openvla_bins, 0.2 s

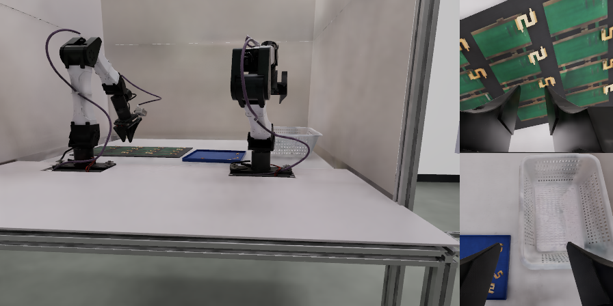R 149 -214 1093, 14 26 96, 99 3 -15, 94. L -471 -66 1264, 16 83 53, 92 7 -39, 37. Camera 226, 0 -98 -18

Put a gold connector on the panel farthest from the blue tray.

128 128 128 128 128 128 253 148 130 117 128 144 131 98
